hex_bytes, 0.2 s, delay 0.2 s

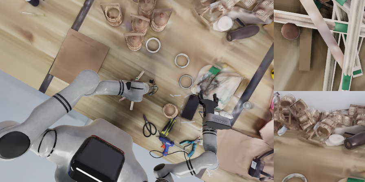R 371 764 -62, 23 58 78, 96 -1 -27, 66. L 107 940 -26, 34 94 1, 3 -2 100, 24. Camera 961, 0 100 -6, 100 0 0

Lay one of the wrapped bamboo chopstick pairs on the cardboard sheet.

80080080080080080000080880E81E7F88037FBCBE
